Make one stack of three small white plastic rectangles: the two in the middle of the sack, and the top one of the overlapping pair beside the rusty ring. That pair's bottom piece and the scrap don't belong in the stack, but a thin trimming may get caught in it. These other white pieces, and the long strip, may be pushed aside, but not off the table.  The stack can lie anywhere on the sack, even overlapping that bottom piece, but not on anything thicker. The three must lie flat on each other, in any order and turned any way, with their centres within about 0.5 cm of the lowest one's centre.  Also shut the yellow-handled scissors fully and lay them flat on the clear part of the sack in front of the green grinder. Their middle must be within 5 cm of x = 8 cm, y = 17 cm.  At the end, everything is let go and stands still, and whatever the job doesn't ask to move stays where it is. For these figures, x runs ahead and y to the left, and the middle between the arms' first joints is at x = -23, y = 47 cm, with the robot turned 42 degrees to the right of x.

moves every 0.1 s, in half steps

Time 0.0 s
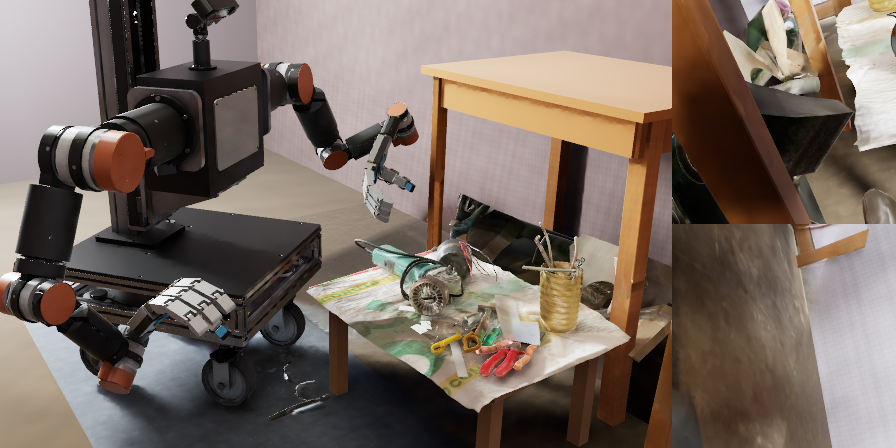C520 R440686605571563470501542591142e357670609 L553681823589533470467502406145e498667876

R506502498e504502500
R519508489501506504500e515506501
R541516478505512509500e529510504
R560522473509516512500e545514507
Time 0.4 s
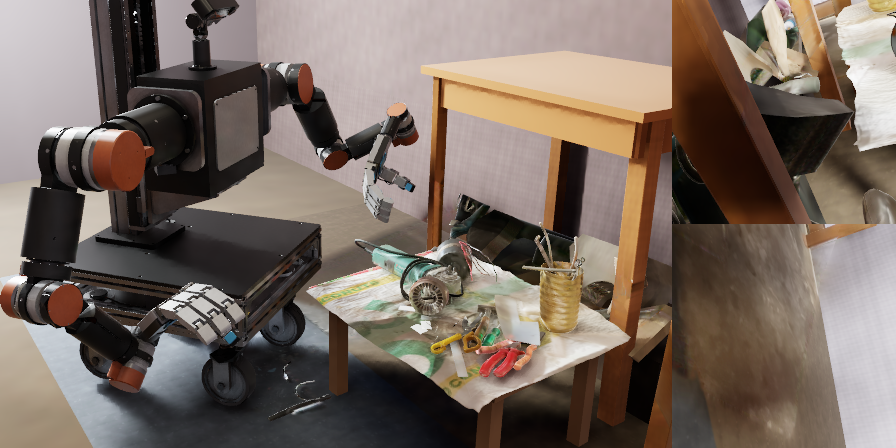C520 R447689601566568467505540592141e362672609 L553681823589533470467502406145e498667876

R575526468509518514500e560516507
R592528466513518517500e571516508
R604526470516518520500e583512510
R616524478520516520500e596508511
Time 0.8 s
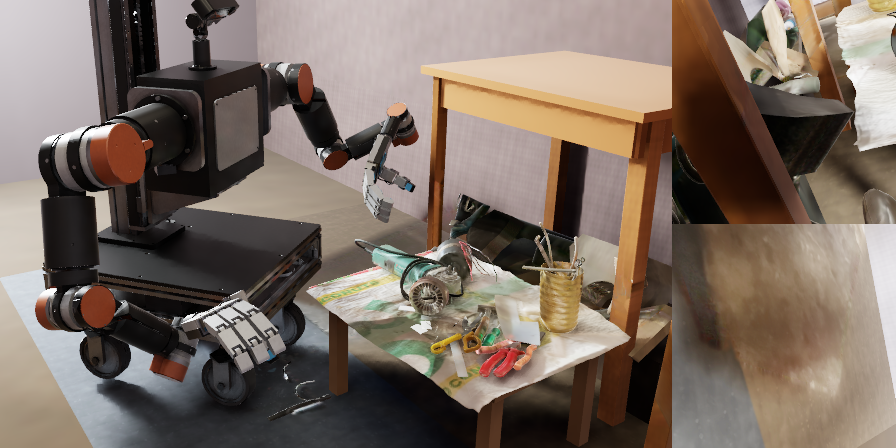C520 R468697594549581467513531594141e378674611 L553681823589533470467502406145e498667876

R627520491524510523500e604500510
R633508508526504524500e609490511
R637498524526500524500e613480516
R641486541526492524500e615470517
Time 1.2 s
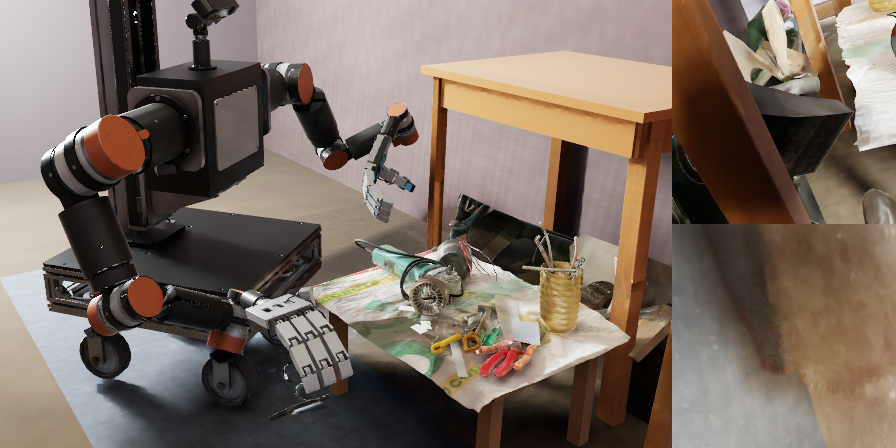C520 R497699597529594484510514599141e402671615 L553681823589533470467502406145e498667876

R640468561525484523500e613458518
R634454580523478521500e608450520
R627440594520474520500e603440524
R616428604517470517500e594434525
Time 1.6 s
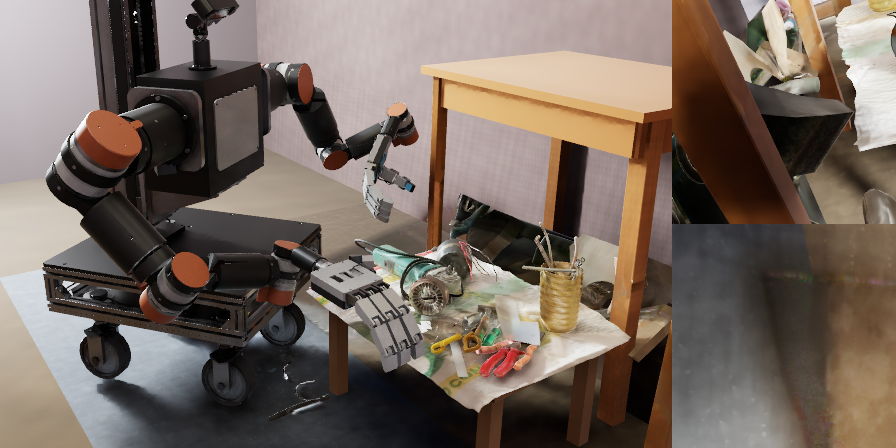C520 R525690615511599504491497600141e425660619 L553681823589533470467502406145e498667876

R601420610514466514500e582432525
R584416612511464513500e569432524
R566416608506466511500e560434525
R550420601503468508500e549438522
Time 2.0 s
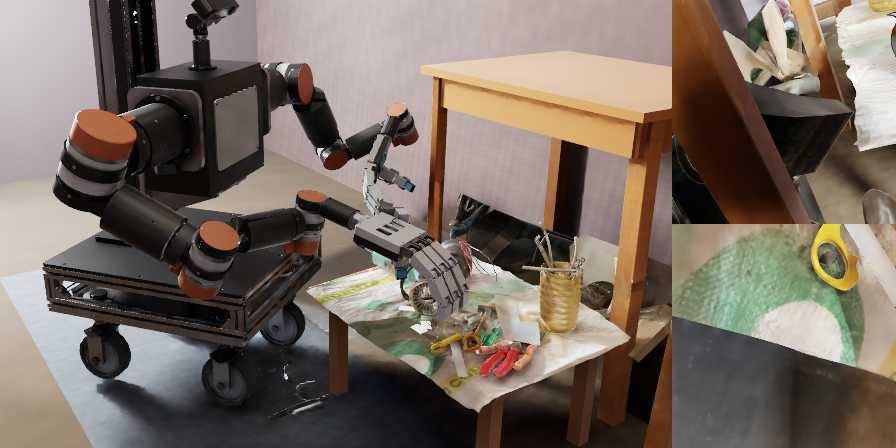C520 R542673640498599512465488593141e439646624 L553681823589533470467502406145e498667876

R539430588502472506500e537446520
R526442571501478504500e527456516
R515458552501482502500e519468510
R509476529500490500500e508484505
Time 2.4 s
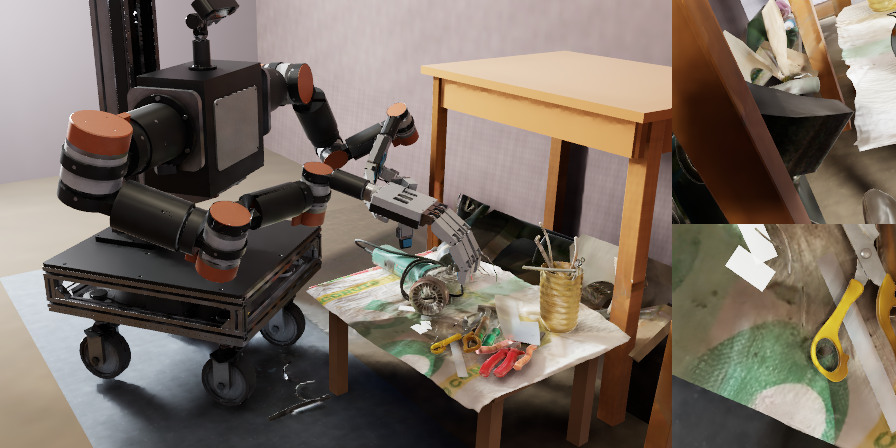C520 R547663654493599512452486586141e445637627 L553681823589533470467502406145e498667876

R503490509e503494503
hold
hold
hold
hold
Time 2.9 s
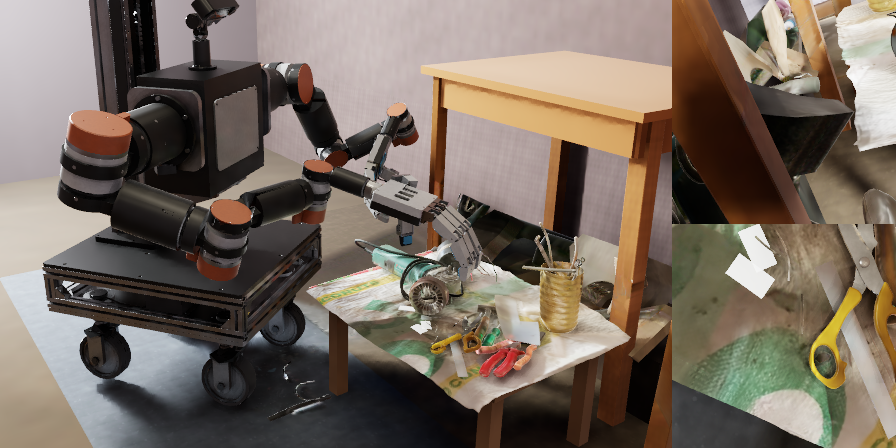C520 R547662654493599512451486586141e445637627 L553681823589533470467502406145e498667876

R508514486497498499460
R516528473497496497460
R526548450493492498490
R537566433490490497486
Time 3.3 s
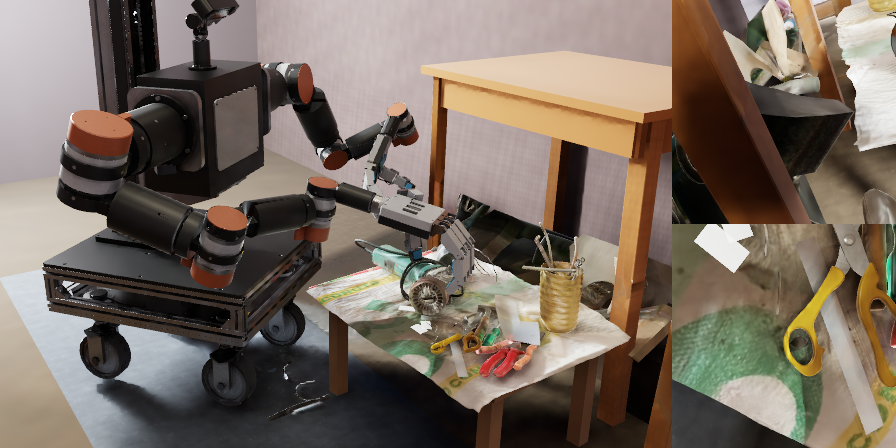C520 R552670647495600508446490584085e443639624 L553681823589533470467502406145e498667876

R540576423490490495500e479532482
R541580416488488496500e481528490
R542582418488490496500
R541580416486490497500
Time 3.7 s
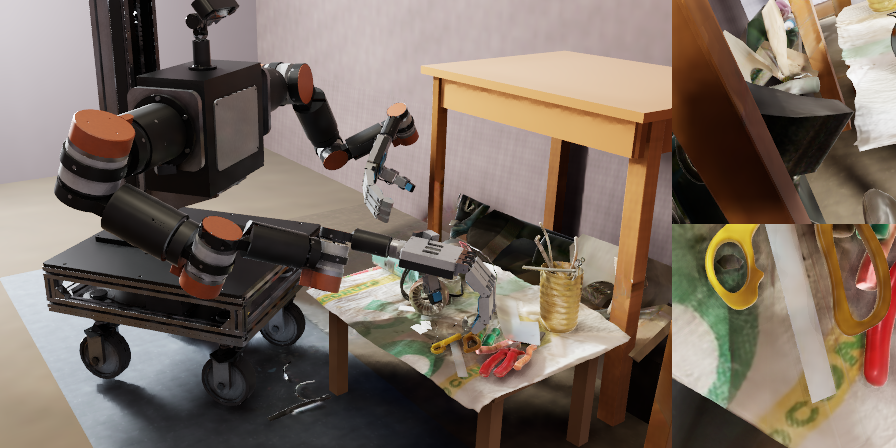C520 R562687630499600501438499579083e440644623 L553681823589533470467502406145e498667876

R520578444489496498500
R499572468491502499500
R485552493496508501500
R474526503494514502500
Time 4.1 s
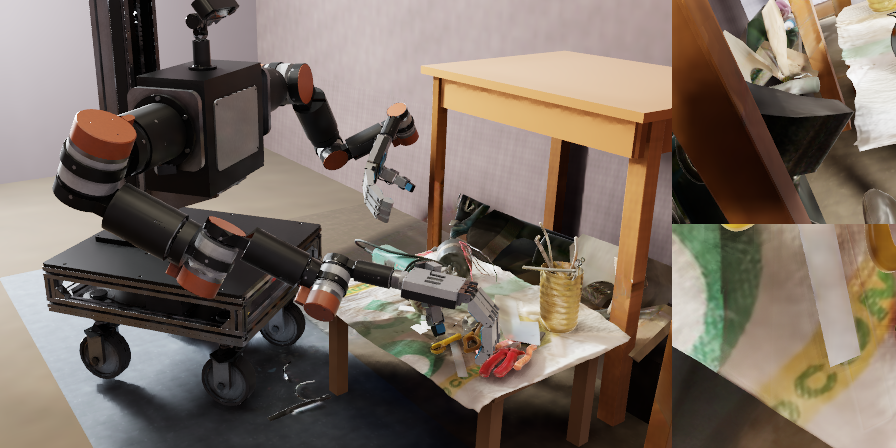C520 R561700624499600495442504581083e440647632 L553681823589533470467502406145e498667876

R474516516502514499500
R477510513502512499500
R488506509504506500500
R498502505
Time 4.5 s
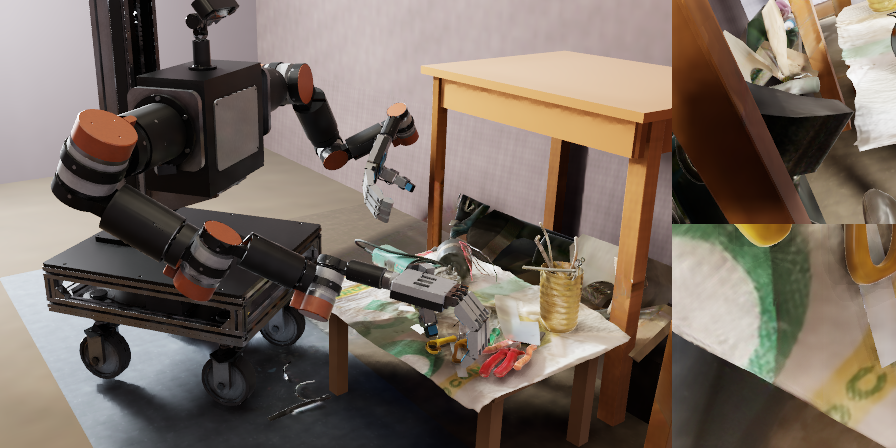C520 R558702626499600497447502585083e438650632 L553681823589533470467502406145e498667876

hold
hold
hold
R491508505500508500526
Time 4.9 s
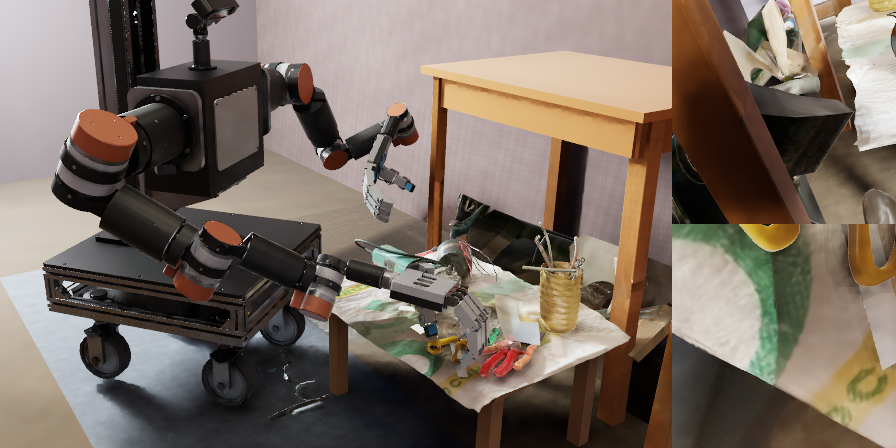C520 R557702626499600497449502586090e438650633 L553681823589533470467502406145e498667876

R483516511500516500526
R482522515500514500511
R486526514500510500500
R495526508
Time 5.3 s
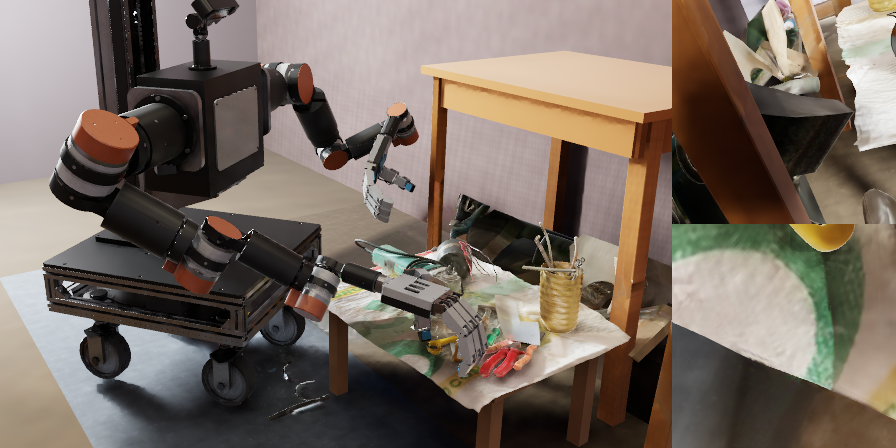C520 R554707628499600498456502590108e437652644 L553681823589533470467502406145e498667876

R500522504
R501514497e512496468
R504504499e513492478
R503500497
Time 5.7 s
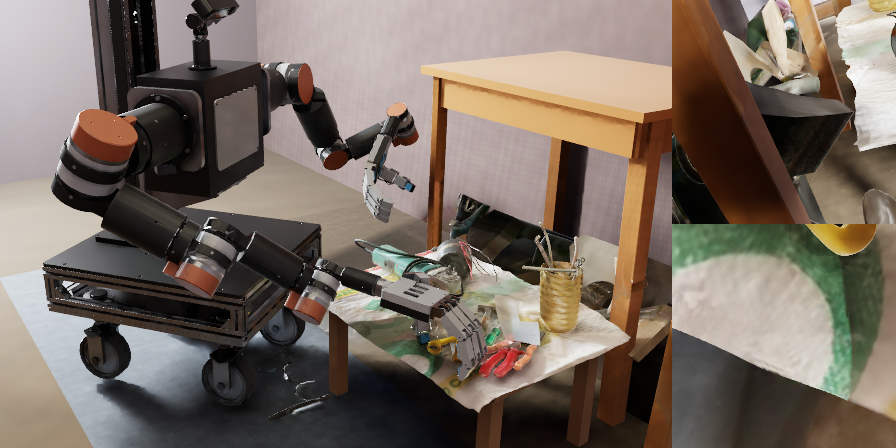C520 R554709628499600497457502590110e438651642 L553681823589533470467502406145e498667876

hold
hold
hold
R500502500498500501460
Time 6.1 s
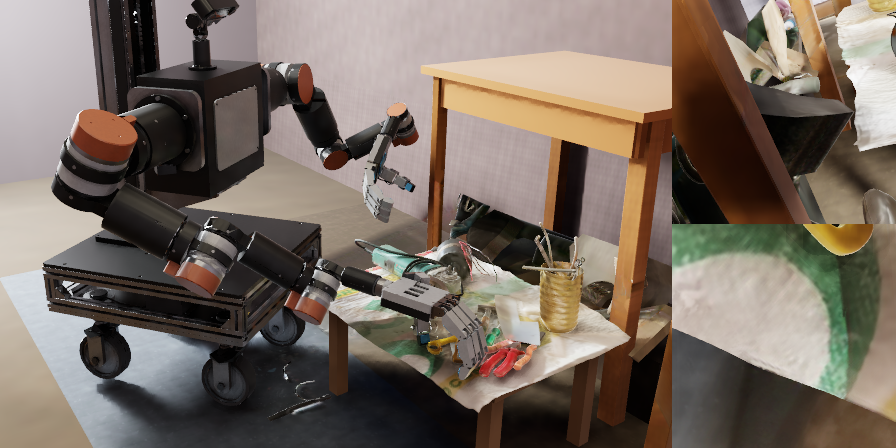C520 R554709628499600497457503590090e439651641 L553681823589533470467502406145e498667876

R500502500498500501460
R500500500500498500488
R500502500500500500484
hold
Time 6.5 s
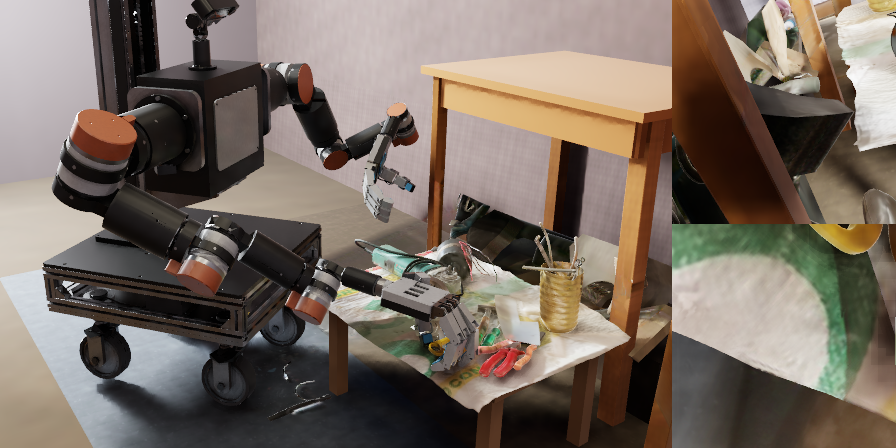C520 R554708628500600497457503590057e439650642 L553681823589533470467502406145e498667876

hold
hold
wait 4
R493480498
R488460496
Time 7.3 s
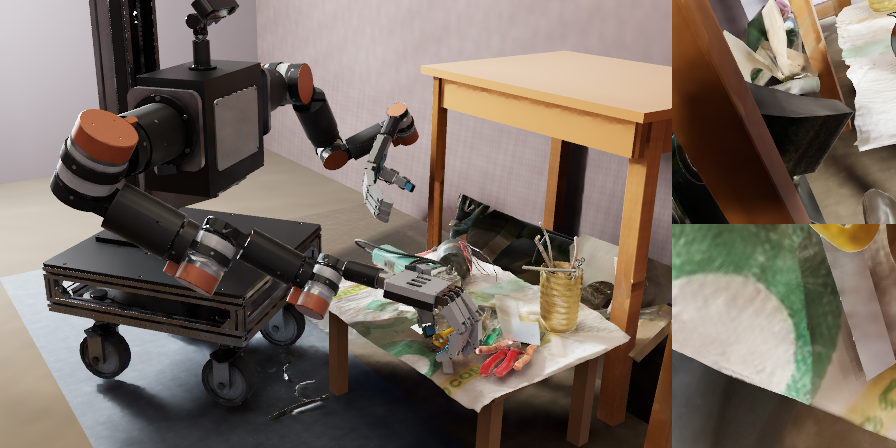C520 R555704629501600496456504590056e436653647 L553681823589533470467502406145e498667876

R463452482504502505500e447538594
R468412495
R464402530497474499500
R455408562497450492500e434550535
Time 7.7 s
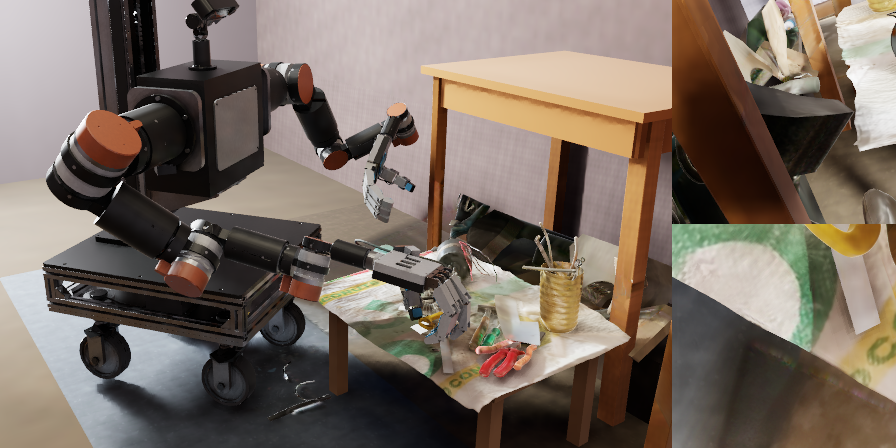C520 R548689631500600496446503584054e427660660 L553681823589533470467502406145e498667876

R471440547498466490500e456532520
R487496500
R498504494
R498504494
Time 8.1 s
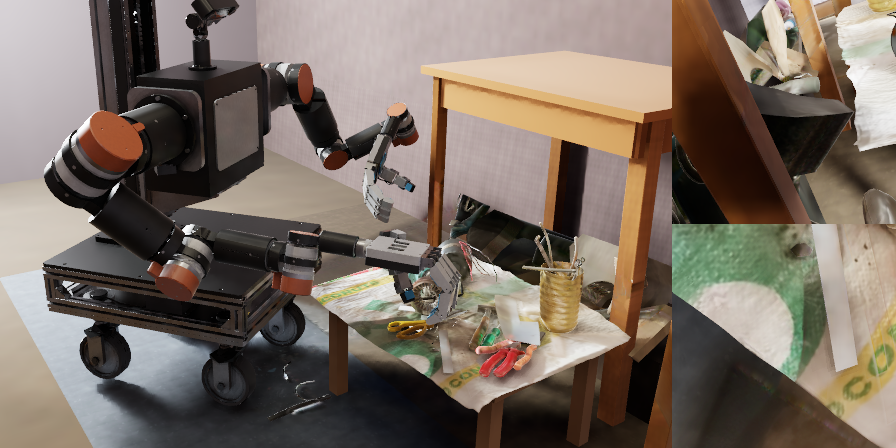C520 R545684634503600496439505579053e422663662 L553681823589533470467502406145e498667876

R497502492
R497502492
R499502496
hold
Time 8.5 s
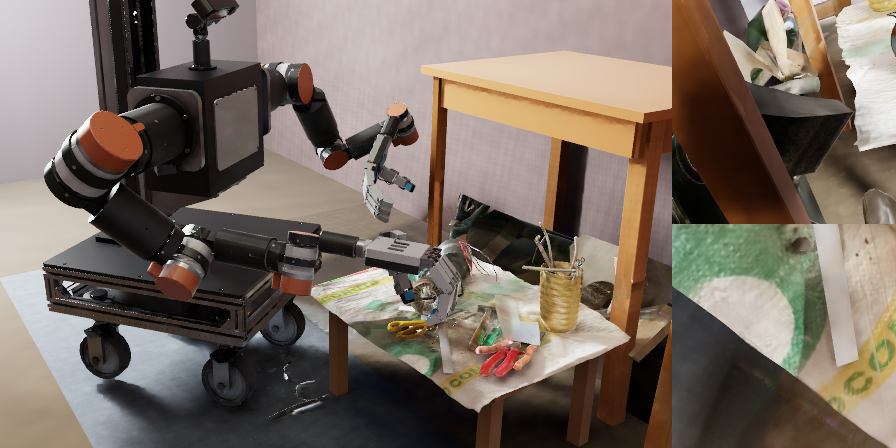C520 R545685634503600496439505579053e422663662 L553681823589533470467502406145e498667876

hold
R502502499e501500497
R507508502503502501500e507498495
R517514505503506501500e514492493
R524520508503508501500e519488489
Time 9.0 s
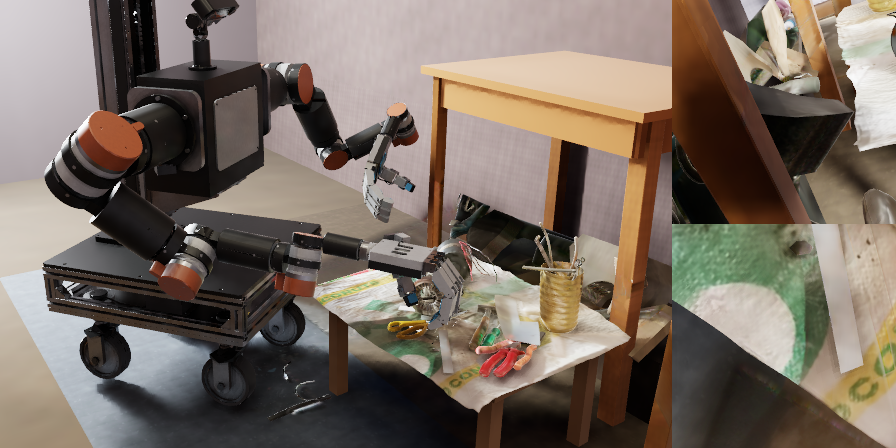C520 R548687634502600498442503581053e424662661 L553681823589533470467502406145e498667876

R529524509505510502500e525484487
R528524507503512503500e531478486
R529524510503512501500e532476484
R528522511502514499500e534474481
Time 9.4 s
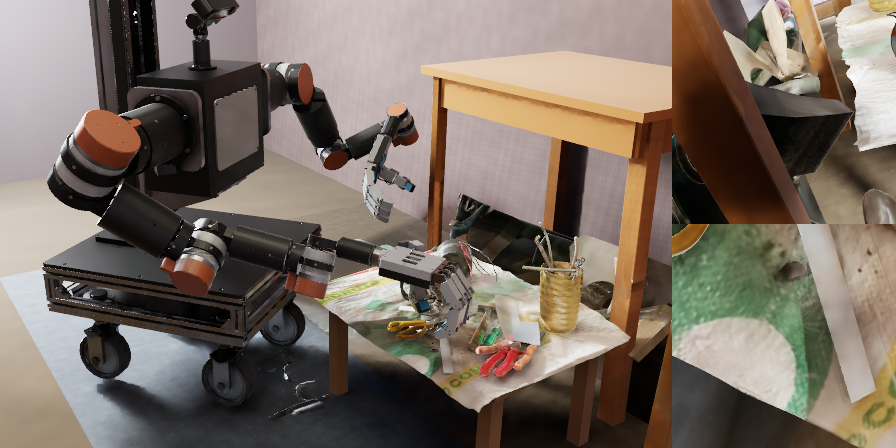C520 R554693636501600500450500587054e431657658 L553681823589533470467502406145e498667876

R524518506498514501500e536470482
R519514506496512500500e536466482
R513508506494512496500e532466484
R508502505494512496500e532466484
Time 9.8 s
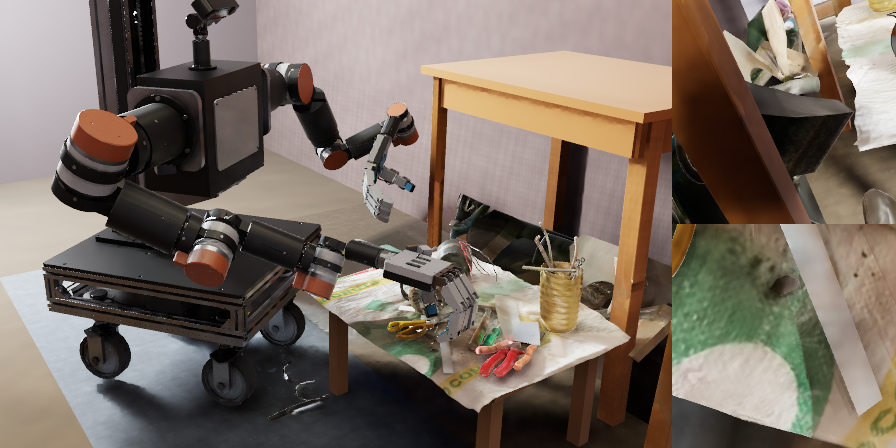C520 R557696638502600497460503592054e438650654 L553681823589533470467502406145e498667876

R505496502493510494500e530464484
R502490499491508493500e527468486
R498488501492506495500e524468489
R496486500492504495500e520472490
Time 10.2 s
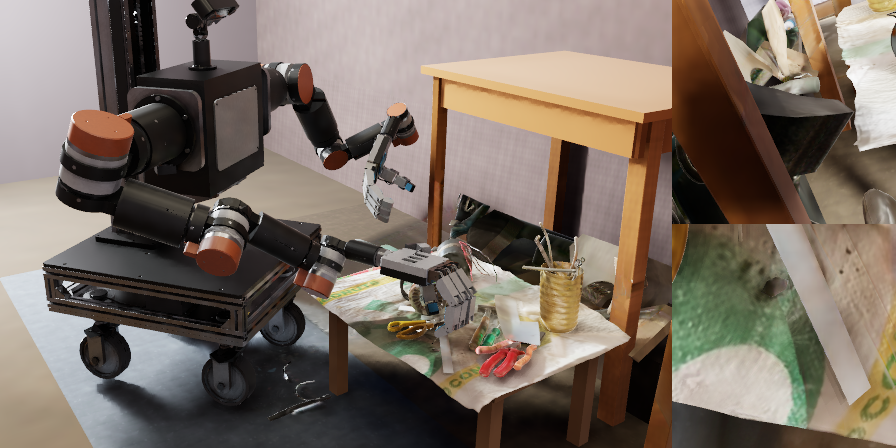C520 R557694638507599491466511593054e443643651 L553681823589533470467502406145e498667876

R496488500493504494500e517476494
R497490499496504495500e512480498
R497490499e508488497
R500496500e503496497
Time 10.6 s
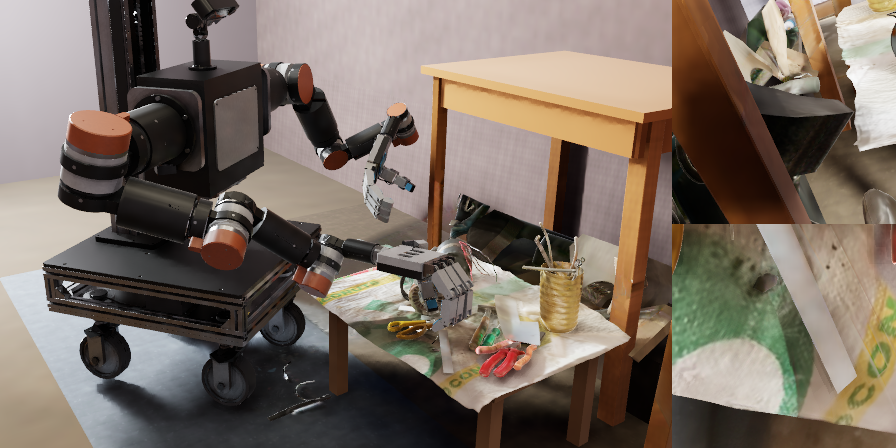C520 R556692638509599488468514594054e446640650 L553681823589533470467502406145e498667876

hold
hold
hold
hold
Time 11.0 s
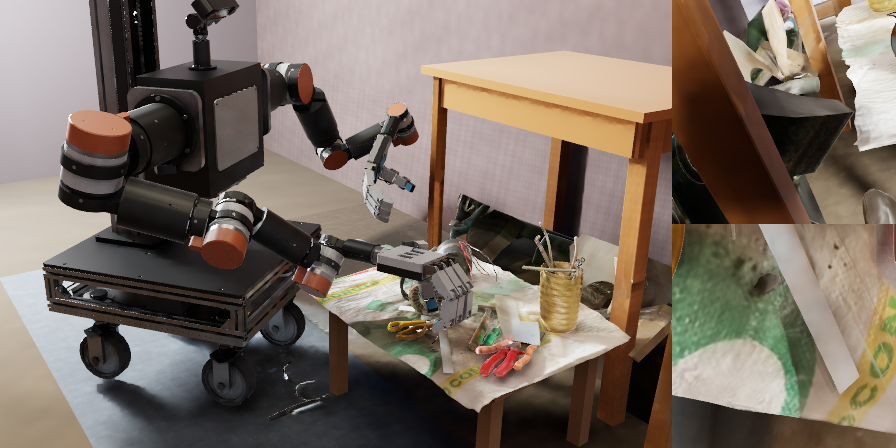C520 R556692638509599488468514594054e446640649 L553681823589533470467502406145e498667876

hold
hold
R479502501502496506540
R461506504506492511540
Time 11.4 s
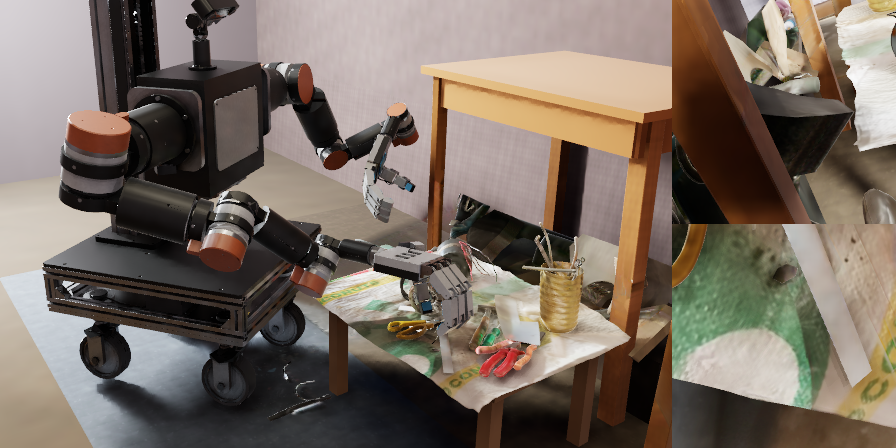C520 R553693639506599489465513593083e447637642 L553681823589533470467502406145e498667876

R444506515513492512535
R425514528514492516521
R437516549510498509508
R453516564503504501500
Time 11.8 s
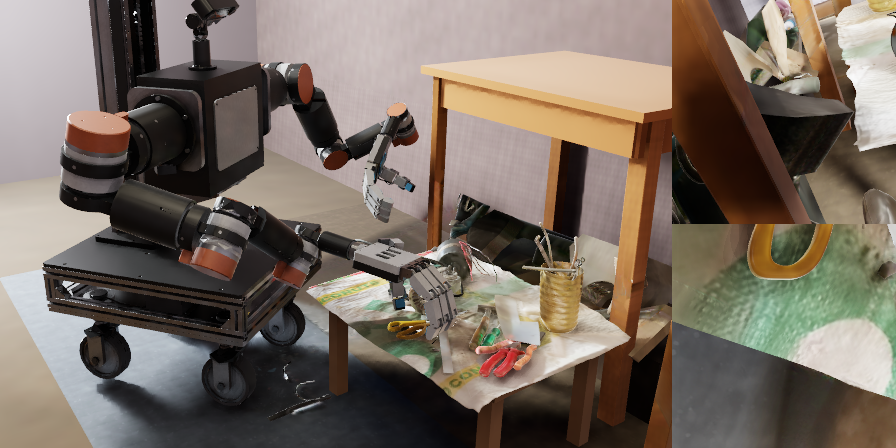C520 R539695647499600496462503593110e447636630 L553681823589533470467502406145e498667876

R468516557e481544535
R478512538e477546524
R487512518
R498504505
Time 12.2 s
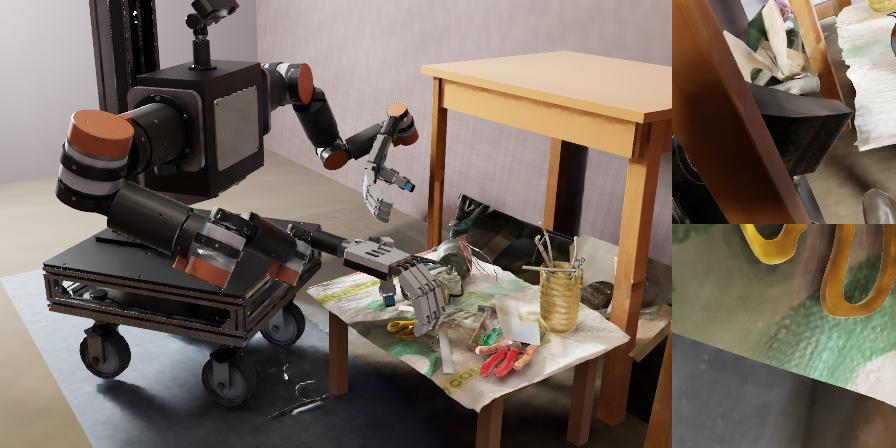C520 R535697653499600496462503593111e444642635 L553681823589533470467502406145e498667876

hold
hold
R499520503
R498538505
R497540503
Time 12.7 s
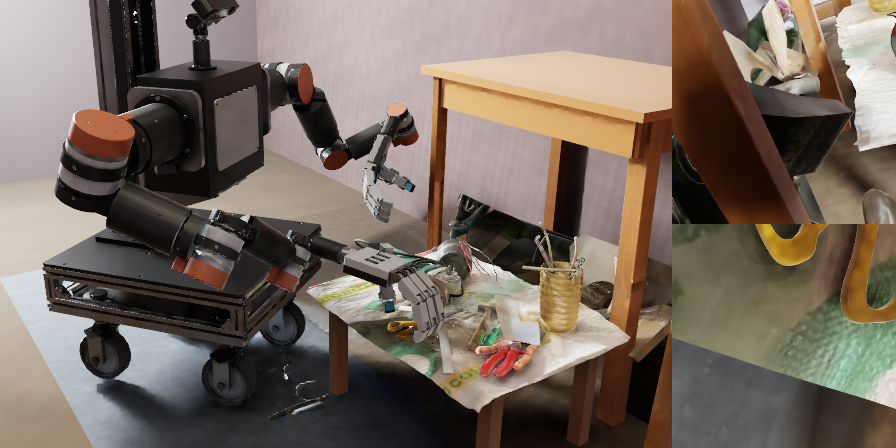C520 R535703654499600496462503593111e443644637 L553681823589533470467502406145e498667876

R499538503e479532525
R498530501e478530521
R496526501
R498512501
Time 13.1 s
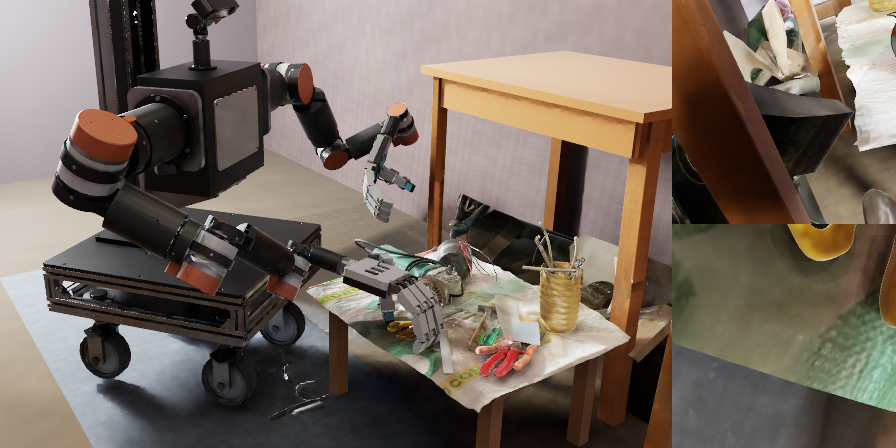C520 R535708654499600496462503593111e439649640 L553681823589533470467502406145e498667876

hold
hold
hold
R500500500500502500460
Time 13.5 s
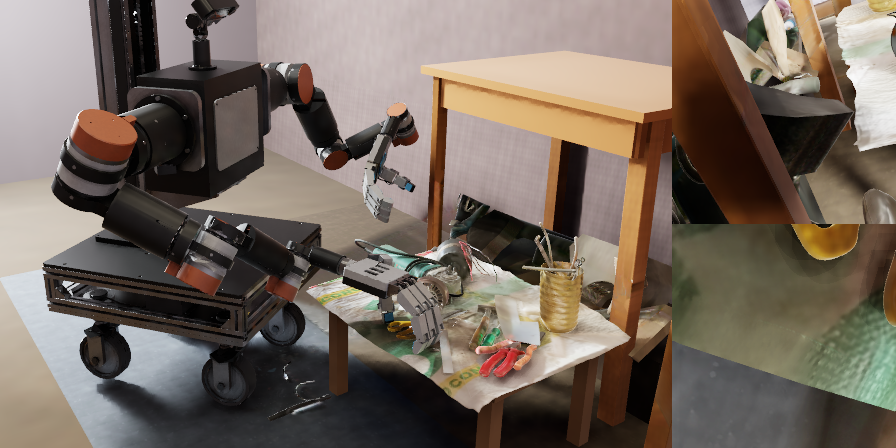C520 R535708654499600496463503593090e439649640 L553681823589533470467502406145e498667876

R500500500500502500460
R500500500500500500488
R500500500500500500483
hold
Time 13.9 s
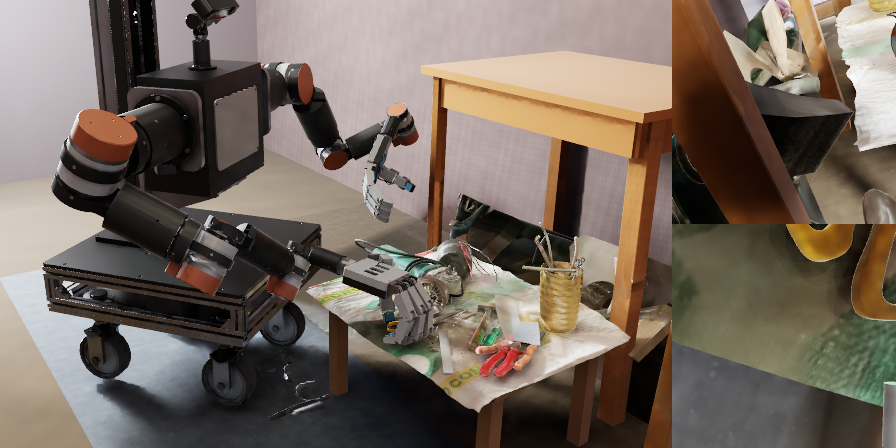C520 R535708654499600496463503593057e439649641 L553681823589533470467502406145e498667876

hold
hold
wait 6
R500494489
R501488478
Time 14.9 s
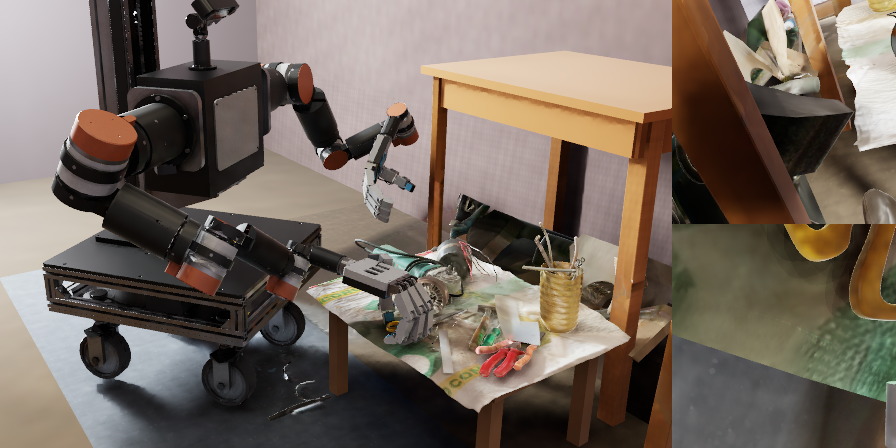C520 R535708653499600496463503593057e440649638 L553681823589533470467502406145e498667876

R498474467
R494462460
R491444463
R489430470502498499500e491492435
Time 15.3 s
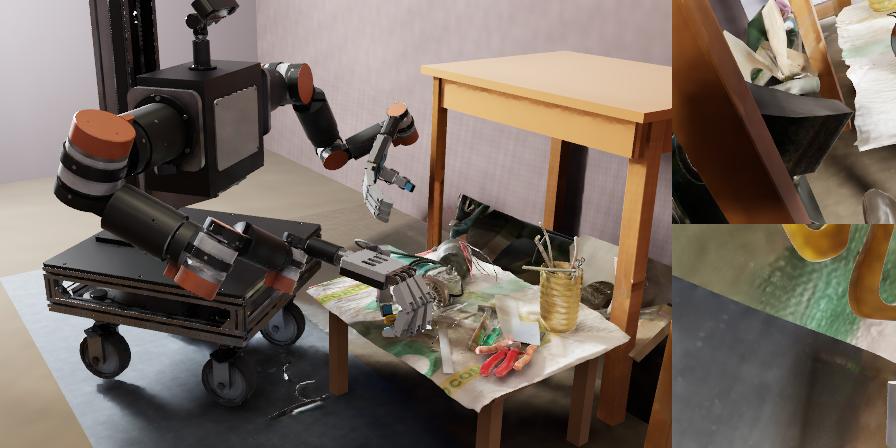C520 R533697645499600496462503593058e441645627 L553681823589533470467502406145e498667876

R489422483502494499500e487496443
R487422494502494499500
R492438501
R496458500502496499500
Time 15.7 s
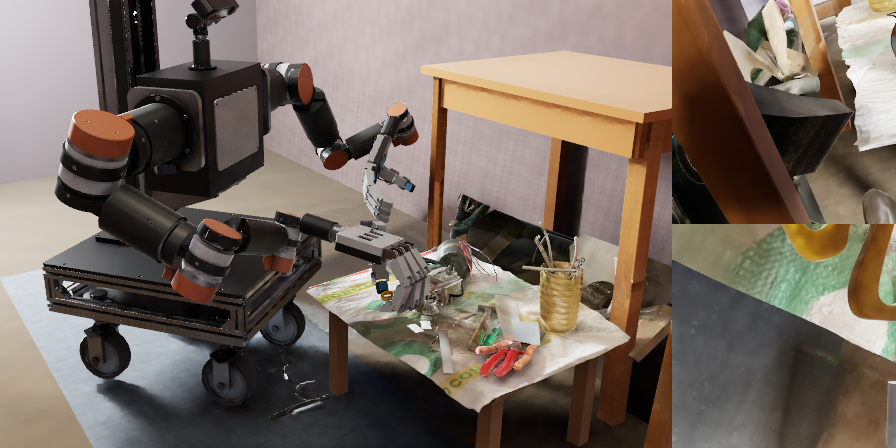C520 R530683644499600496459503591057e440643618 L553681823589533470467502406145e498667876

R498480501e490514495
R502494499e489520506
hold
hold
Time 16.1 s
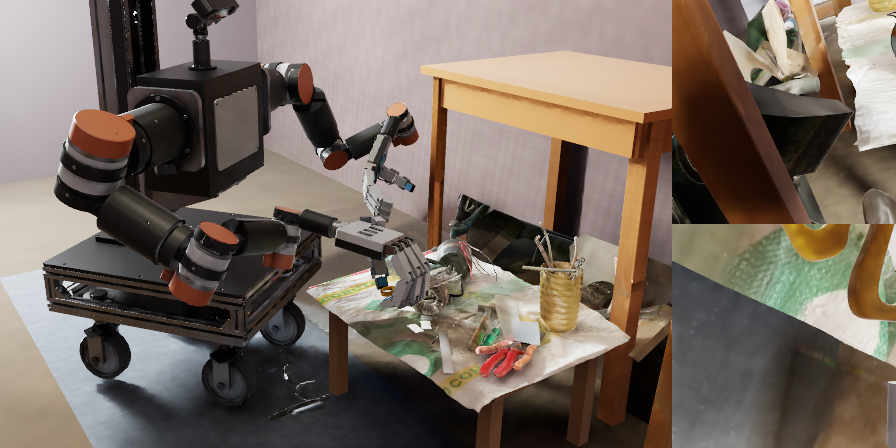C520 R531681644499600497458502591057e438645617 L553681823589533470467502406145e498667876

hold
R492498512500492500500
R485494523500484500500
R475490537500474500500
R466488551500464500500e465524464
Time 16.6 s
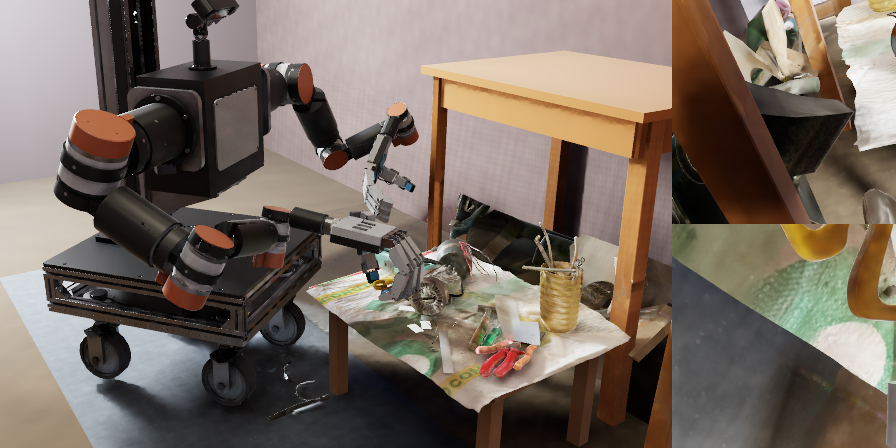C520 R526680651499600496443503582057e436645612 L553681823589533470467502406145e498667876

R464490558500458500500e458528462
R462496563502456499500
R462502565500456500500
R465506566500456500500
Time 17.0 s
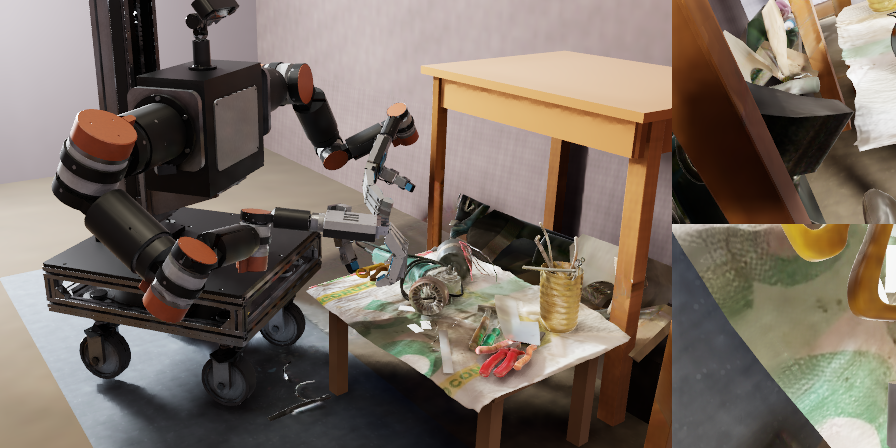C520 R518679667501600497418503557057e429649604 L553681823589533470467502406145e498667876

R466514568500458500500e469518480
R466522568498458501500e468524488
R475552552501470502500
R486580531500484500500
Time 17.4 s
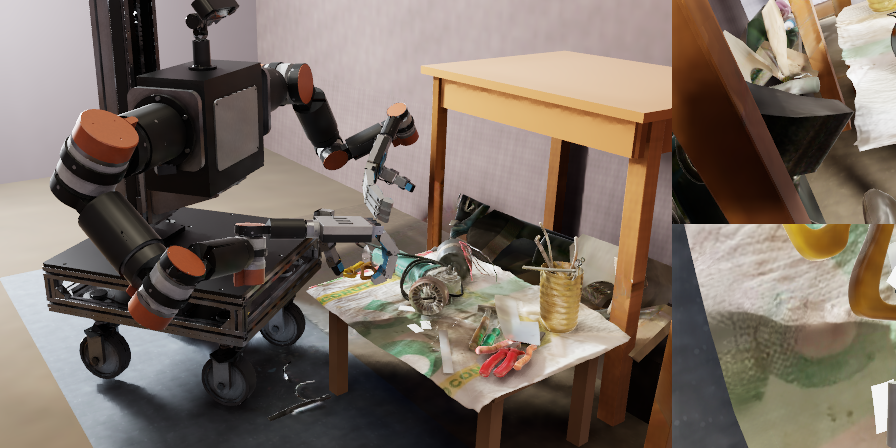C520 R512688680502600497406503533058e423653602 L553681823589533470467502406145e498667876

R490590519500492500500
R494590507
R497570503
R497550503
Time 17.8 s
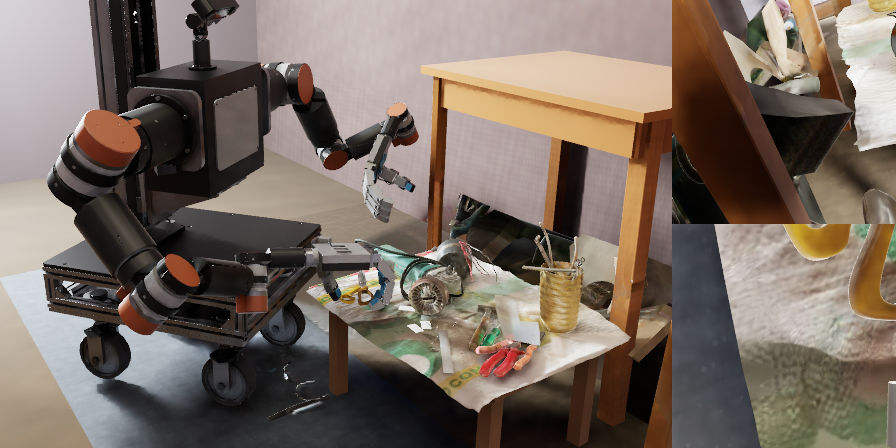C520 R511704682502600497405503531058e420658605 L553681823589533470467502406145e498667876

R498534501
R500524500
R500512500
hold
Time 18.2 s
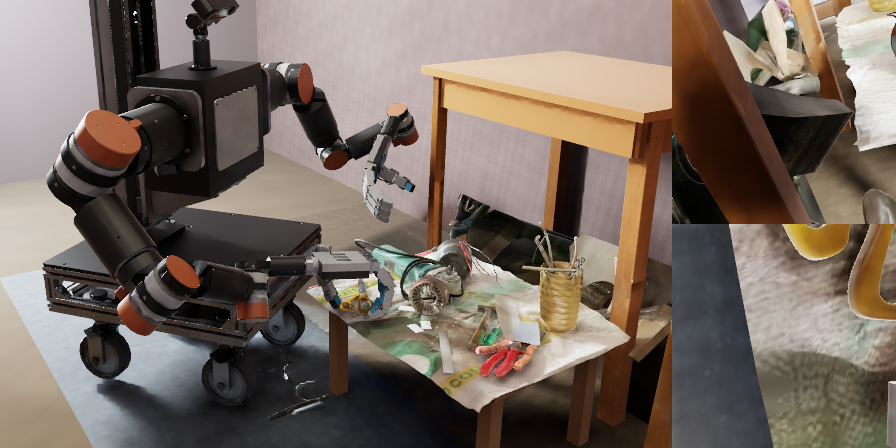C520 R510708682502600497405503531058e419659607 L553681823589533470467502406145e498667876

hold
hold
R500500500500500500534
R500500500500500500534
R500500500498500501512
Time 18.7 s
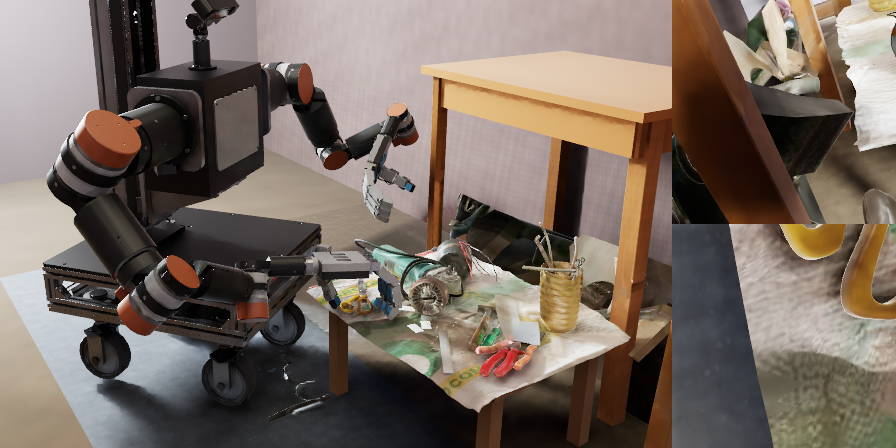C520 R510708682502600497405503531078e419659607 L553681823589533470467502406145e498667876

R500500500500500500505
hold
hold
hold
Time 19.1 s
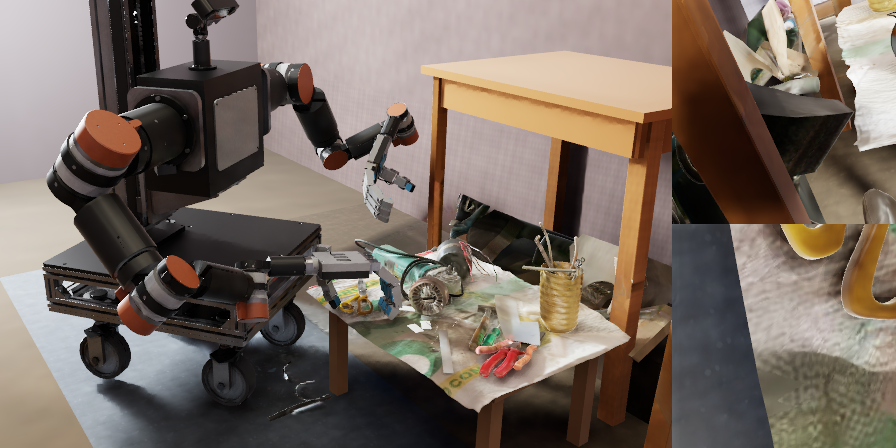C520 R510708682502600497405503531082e419659607 L553681823589533470467502406145e498667876

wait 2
R500484500
R500468500
R504446505499506496500
R505428509498512490500
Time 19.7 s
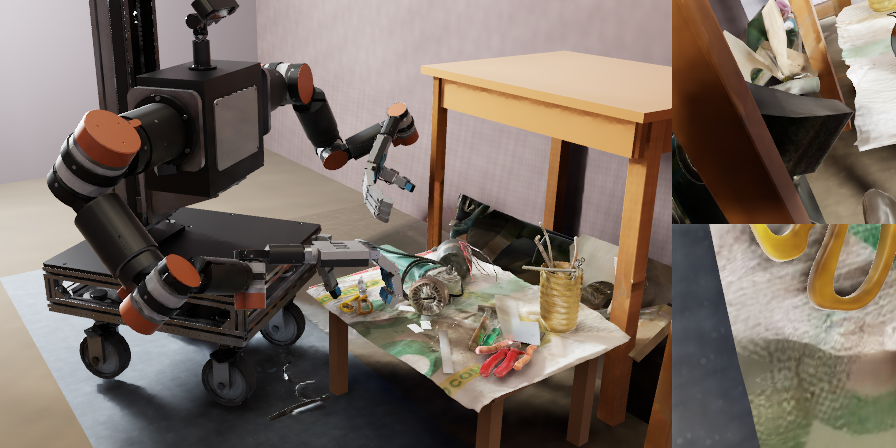C520 R511699682504600495406506535083e420658607 L553681823589533470467502406145e498667876

R502456510502506493500e514492503 Le500500500
R500492504e519482493 Le500500500
R505470509497510491500
R509442518496520482500
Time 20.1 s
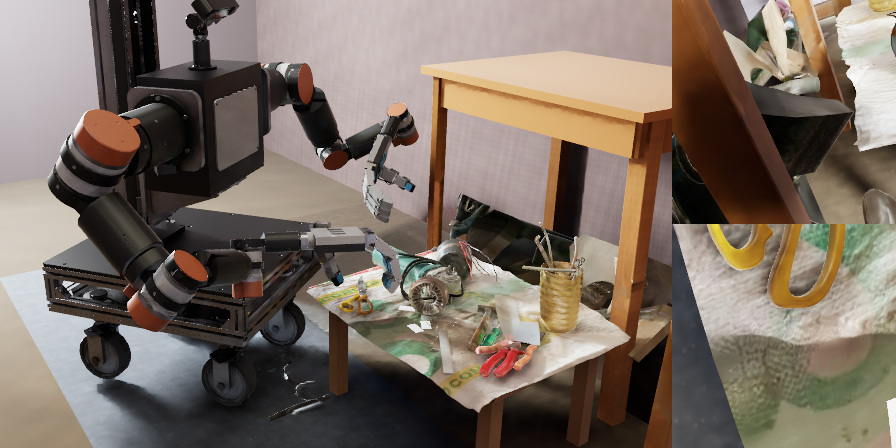C520 R512692684511599493410513541083e424657609 L553681823589533470467502406145e498667876

R504454522500514487500
R503472514499508492500
R502486506500504496500
R501496504
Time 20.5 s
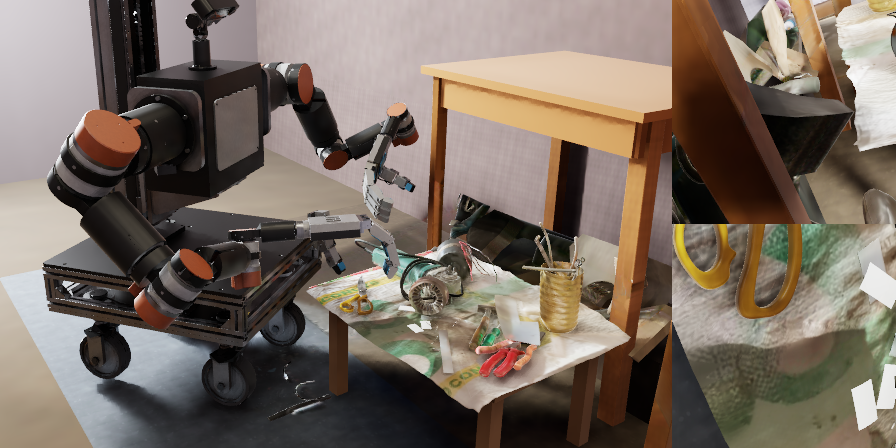C520 R512686686515598491413517546083e425659615 L553681823589533470467502406145e498667876

hold
hold
hold
R519500495499502498540
R539502490499502498540
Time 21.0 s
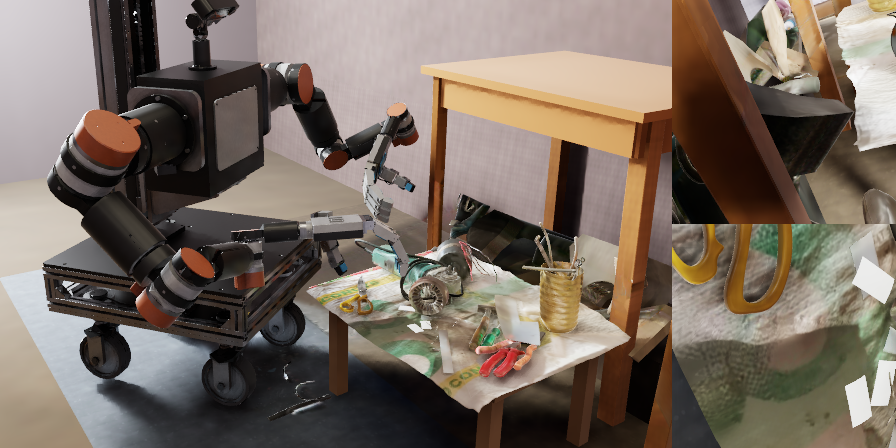C520 R516687686516598491414518547114e426658616 L553681823589533470467502406145e498667876

R567502484499502496525
R590502477495502493512
R599502474495502491505
R605504474495502493500
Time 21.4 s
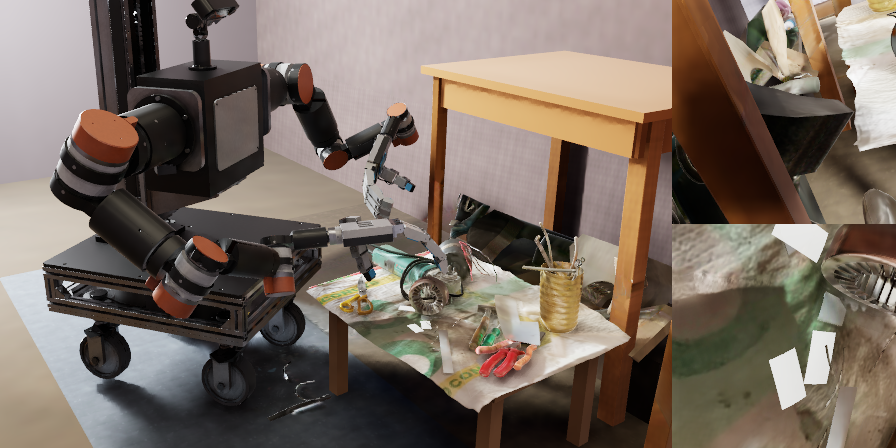C520 R535688681520597489415522548132e433652620 L553681823589533470467502406145e498667876

R605506474495502493500
R605506472495504491500
R570538481493502494500
R533568492
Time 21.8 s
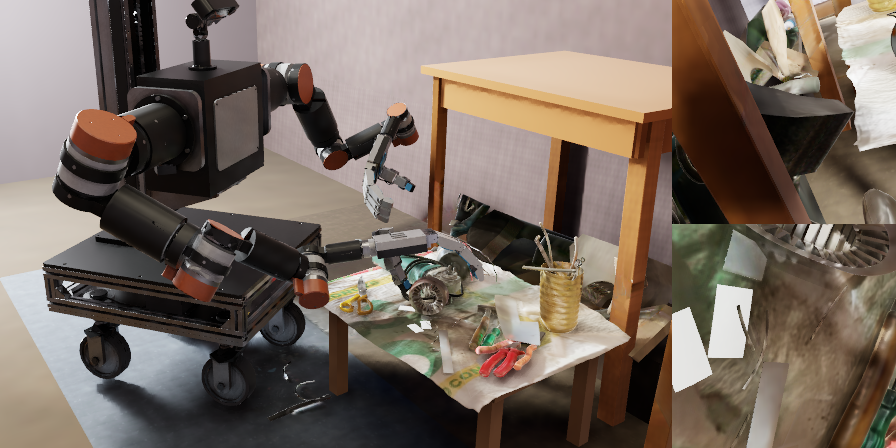C520 R552692677524596487417527549133e439648631 L553681823589533470467502406145e498667876

R514564497
R500500500500500500500
R500500500500500500500
R515534490511502500500
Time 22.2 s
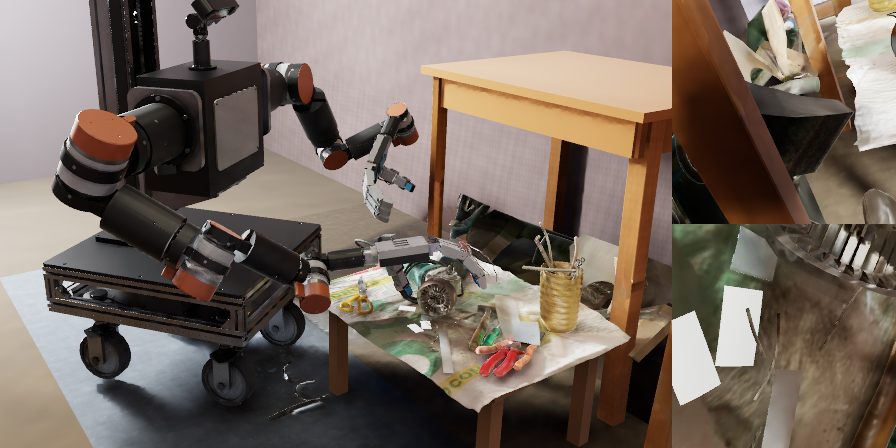C520 R554697676523597490417525550134e439649633 L553681823589533470467502406145e498667876

R500512500
hold
hold
hold
R504512500496498500500
